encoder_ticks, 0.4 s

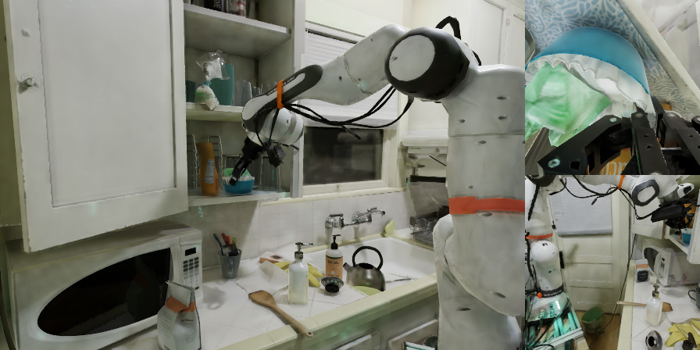R joints 5 0 -32 -113 21 146 -55, 630 -289 412, 58 -8 -81, -17 96 -22, 10. Camera 154 563 519, 39 -91 -9, -92 -40 0
2109,2047,1681,764,2283,3710,1424,10

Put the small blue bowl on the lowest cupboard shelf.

2109,2042,1682,759,2278,3711,1428,27
